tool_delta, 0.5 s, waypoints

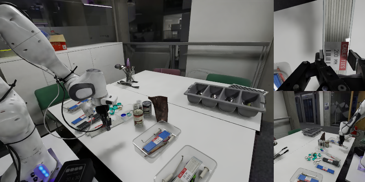R -211 499 623, 1 100 2, -58 -1 82, 48. Camera 627, -3 41 91, 100 7 0

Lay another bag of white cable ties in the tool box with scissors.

R382359503501503490461
